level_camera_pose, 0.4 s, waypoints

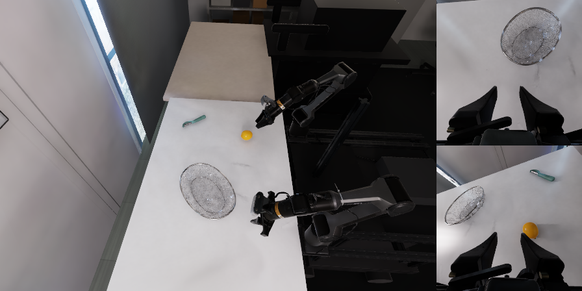R 207 827 801, -69 70 -16, 10 31 94, 47. L 146 842 327, -51 85 17, 28 -2 96, 45. Camera 1001, 0 78 62, 100 0 0
R552707450431570484510531594047 L536711332449585517528498596045

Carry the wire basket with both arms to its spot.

R529715419450585486542538582045 L501717339476587543545471584045
